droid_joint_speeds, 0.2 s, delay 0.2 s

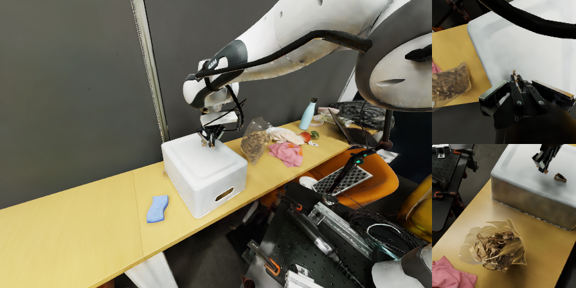R joints 29 42 -40 -90 28 120 12, 690 -35 191, -2 -1 -100, 51 86 -2, 14. Camera 304 386 568, 54 -64 -55, -75 -66 2

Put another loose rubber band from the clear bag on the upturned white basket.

[-0.03, 0.04, 0.03, 0.02, 0.03, 0.01, -0.01, 1.00]
